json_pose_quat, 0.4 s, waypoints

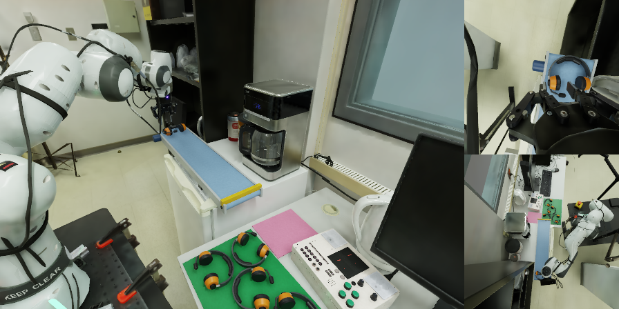R 603 544 266, 0 17 -98, 100 -1 0, 50. Camera 106 -503 697, 59 64 -50, 73 -68 -1
{"arm": {"position": [0.603, 0.544, 0.266], "rotation": [0.062, -0.708, -0.701, -0.061], "gripper": 0.050}}

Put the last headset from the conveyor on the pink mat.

{"arm": {"position": [0.604, 0.543, 0.263], "rotation": [0.055, -0.709, -0.701, -0.058]}}
